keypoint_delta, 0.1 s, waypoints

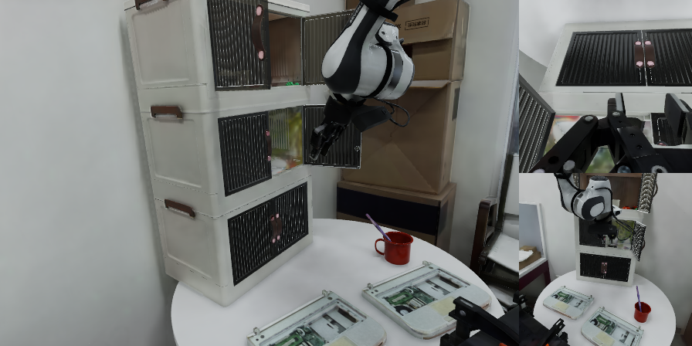R 151 181 838, -31 86 40, -71 7 -70, 42. Camera 580, -2 26 97, 100 6 0

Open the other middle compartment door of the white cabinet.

R466512512464483511474478513
